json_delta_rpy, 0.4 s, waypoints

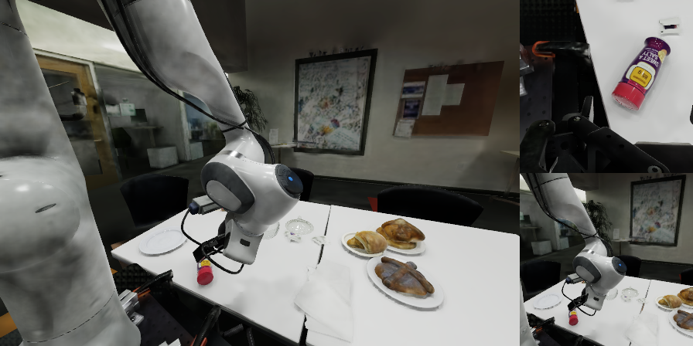R 268 -26 135, 0 68 -74, 99 -13 -11, 89. Camera -16 -392 494, 79 55 -28, 57 -82 -3

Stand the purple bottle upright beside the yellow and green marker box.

{"arm": {"position": {"x": 2.1, "y": 29.6, "z": -55.4}, "rotation": {"roll": -0.8, "pitch": 12.0, "yaw": -29.2}}}
